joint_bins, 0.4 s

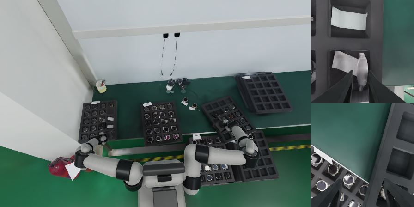R joints -35 97 -54 -101 49 19 -37, 344 -470 92, 30 23 -93, 56 -83 -2, 57. L joints -76 66 -114 -82 110 8 -9, 366 375 39, 44 -19 -88, 3 -97 23, 20. Camera -90 33 1316, 49 -3 -87, -9 -100 -1

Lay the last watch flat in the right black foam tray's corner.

121 133 118 100 126 115 138 165 132 127 128 129 128 124 128 47
